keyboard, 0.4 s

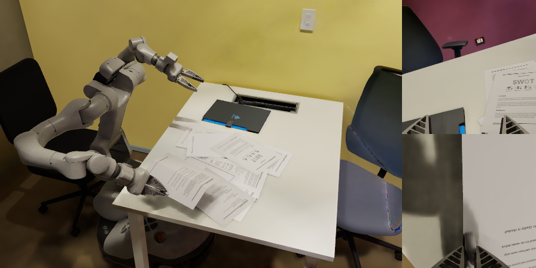R -154 1080 1167, 65 70 30, 44 -67 60, 8. L -15 923 1798, 86 38 -34, -45 26 -86, 65. Camera 1175, 0 56 83, 100 0 0

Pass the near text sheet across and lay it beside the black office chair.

R> d58 r16 s13 e8 l4 x8
